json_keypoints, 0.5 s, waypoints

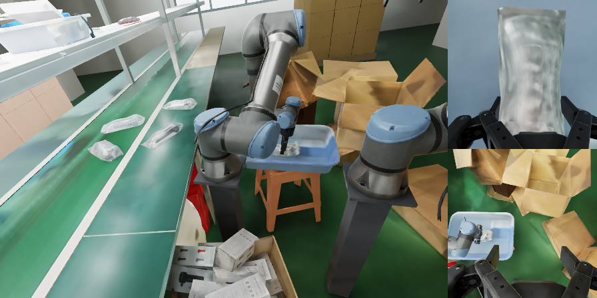R 371 -306 435, 50 2 -87, 1 -100 -1, 87. L 483 55 -248, -1 17 -98, 100 0 -1, 82. Camera -568 -6 543, 75 30 -58, 27 -95 -14
{"right": {"points": [311.3, -308.1, 538.9, 370.1, -252.6, 435.2, 371.6, -360.0, 434.2]}, "left": {"points": [483.5, 34.1, -129.6, 533.9, 55.1, -248.0, 431.8, 55.0, -247.4]}}

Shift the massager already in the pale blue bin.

{"left": {"points": [481.2, 109.9, -122.4, 511.7, 131.5, -240.7, 448.8, 130.3, -240.4]}}
